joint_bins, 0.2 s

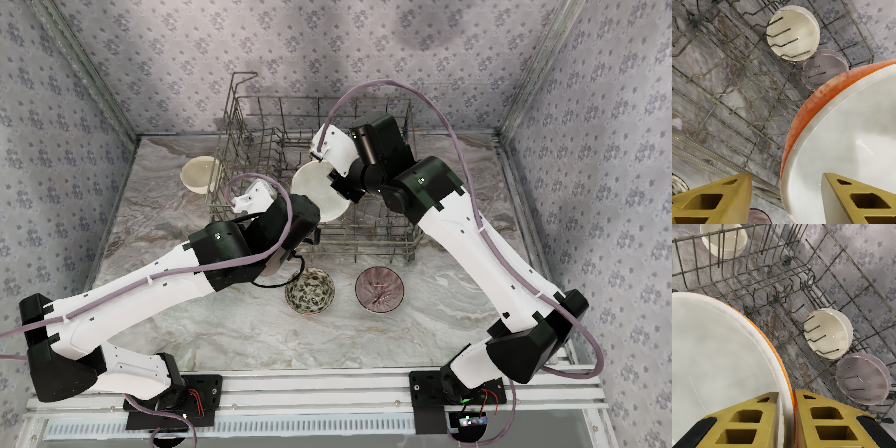R joints 37 87 97 -48 2 -25, 342 -55 333, 64 45 -62, 74 -58 34, 7. L joints -62 83 82 -44 -34 -86, 273 17 284, 78 -22 -59, 33 -66 68, 34. Camera -119 -48 902, 51 0 -86, -2 -100 -1

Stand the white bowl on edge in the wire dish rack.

127 128 127 129 126 128 0 127 127 130 125 127 127 94
